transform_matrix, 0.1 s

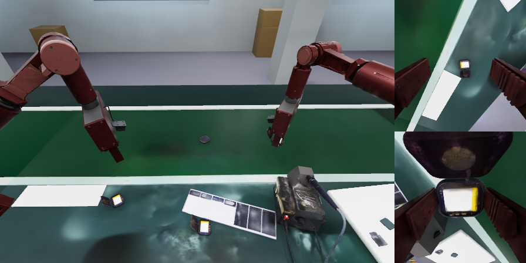R 778 -288 157, 0 0 -100, 84 -55 0, 49. L 658 250 216, 5 -10 -99, -88 -48 0, 70. Base. Camera 255 0 612, 78 1 -63, 1 -100 0
right matrix: 0.550 0.835 -0.002 0.778 0.835 -0.550 -0.004 -0.288 -0.005 0.000 -1.000 0.157; gripper: 0.049
left matrix: 0.480 -0.876 0.053 0.658 -0.871 -0.483 -0.096 0.250 0.110 0.000 -0.994 0.216; gripper: 0.070
base: 0.000 0.000 0.000

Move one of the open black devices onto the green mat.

right matrix: 0.549 0.836 -0.002 0.778 0.836 -0.549 -0.004 -0.288 -0.005 0.000 -1.000 0.157; gripper: 0.007
left matrix: 0.480 -0.876 0.053 0.658 -0.870 -0.483 -0.097 0.250 0.110 0.000 -0.994 0.216
base: -0.009 0.004 0.000
